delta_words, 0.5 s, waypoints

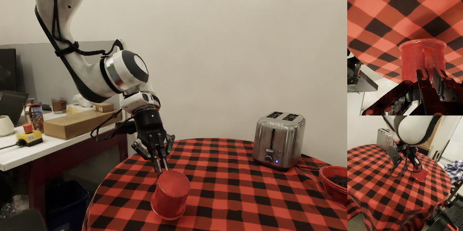R -30 264 481, 30 80 -52, 86 1 51, 13. Camera 384, 0 24 97, 100 -1 0

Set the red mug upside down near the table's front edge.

R left 20 down 38 near 4 tipnear 15 cw 1 tipright 9 close 13
